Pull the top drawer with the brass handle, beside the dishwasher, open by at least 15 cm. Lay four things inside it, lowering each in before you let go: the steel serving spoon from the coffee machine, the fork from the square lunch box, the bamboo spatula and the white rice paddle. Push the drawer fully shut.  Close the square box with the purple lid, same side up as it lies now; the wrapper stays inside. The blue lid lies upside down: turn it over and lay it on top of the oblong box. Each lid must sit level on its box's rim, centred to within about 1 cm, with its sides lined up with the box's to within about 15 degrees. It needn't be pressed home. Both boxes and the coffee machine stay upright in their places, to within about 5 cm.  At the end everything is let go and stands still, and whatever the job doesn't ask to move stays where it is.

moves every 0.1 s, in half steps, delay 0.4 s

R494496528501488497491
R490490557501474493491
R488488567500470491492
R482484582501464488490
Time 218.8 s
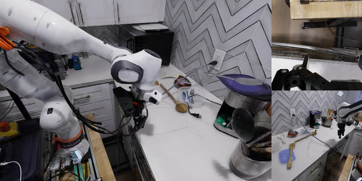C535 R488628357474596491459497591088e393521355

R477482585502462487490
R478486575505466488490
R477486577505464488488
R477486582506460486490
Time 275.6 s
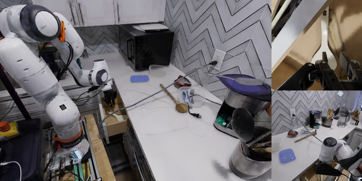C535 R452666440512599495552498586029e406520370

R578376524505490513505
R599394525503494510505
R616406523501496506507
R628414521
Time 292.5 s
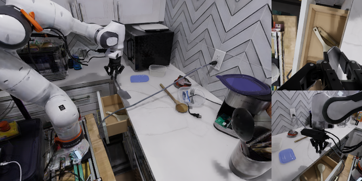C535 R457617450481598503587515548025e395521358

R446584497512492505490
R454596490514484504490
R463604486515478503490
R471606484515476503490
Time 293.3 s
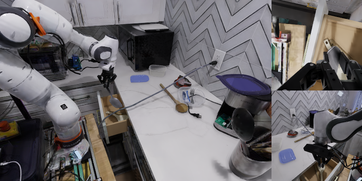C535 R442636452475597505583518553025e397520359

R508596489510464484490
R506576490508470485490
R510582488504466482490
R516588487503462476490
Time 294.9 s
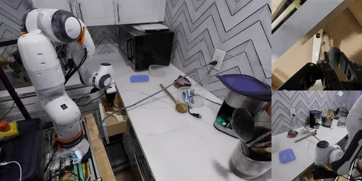C535 R447679450497600500538501593025e421523386

R498522501504492495490
R496522500504492495490
R491518500503492496490
R489510501
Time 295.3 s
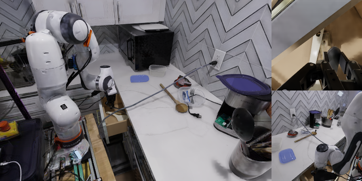C535 R448684450501600498532501595025e425525390

R488504502
R489500501
R489500497
R489498497
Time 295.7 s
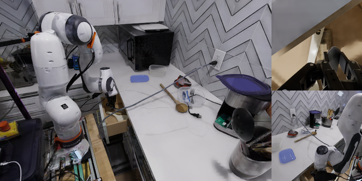C535 R450687450504600498528501596025e428527392

R488498495
R490500494
R494498492
R496498493
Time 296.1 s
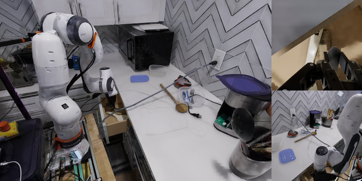C535 R449687451504600498527501596025e429527393

R500496496
R501496497
R502494499
R502494499
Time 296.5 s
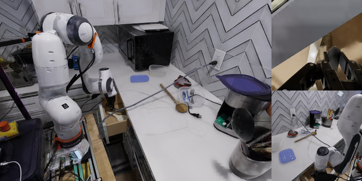C535 R448687451503600499527500596025e429527393

R502494499
hold
hold
hold
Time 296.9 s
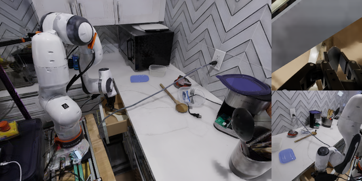C535 R448687450503600499527500596025e429527393

hold
hold
hold
R500502500500500500514
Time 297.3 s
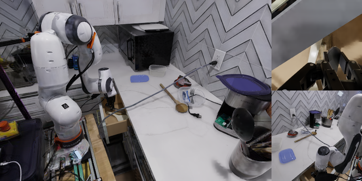C535 R448687450504600500527499596025e428526393

R500502500500500500514
R500502500500500500514
R500502500500500500507
hold
hold
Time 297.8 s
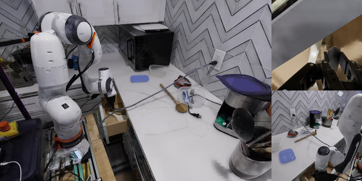C535 R448687450504600500527499596032e428526392

hold
hold
hold
hold
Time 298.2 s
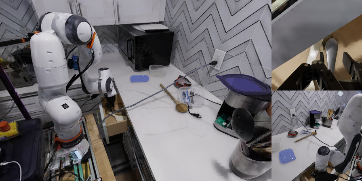C535 R448687450504600500527499596039e428526392

hold
R494462505
R487422509
R485380506499496503500
R488348495497490504500
R492328480498484505500
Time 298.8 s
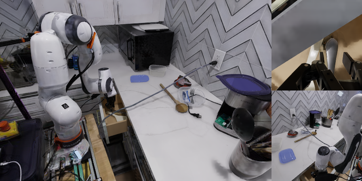C535 R448686451504600500528499596039e426525391

R491322473498482505500
R499324473499478507500
R511328478500474509500
R547348487498470510500
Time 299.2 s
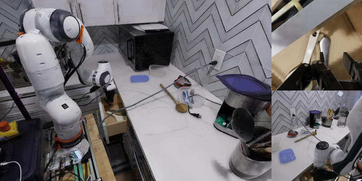C535 R447673453501600499528500596039e417522382

R577366496498466513500
R588402504497468511500
R596432506494470510500
R595452509492472506500
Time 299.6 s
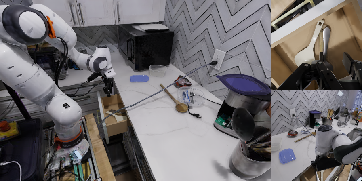C535 R450645449500600498517502598039e401520362

R571472510492476506500
R572474512492476506500
R576472512492476506500
R588466513492474506500
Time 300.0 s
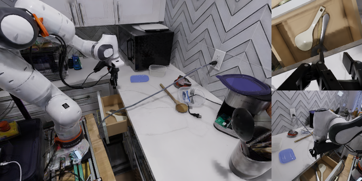C535 R463631449499600498505502600039e400520358

R574470511492478506500
R576470512493478508500
R579468513492476506500
R588464513492474506500
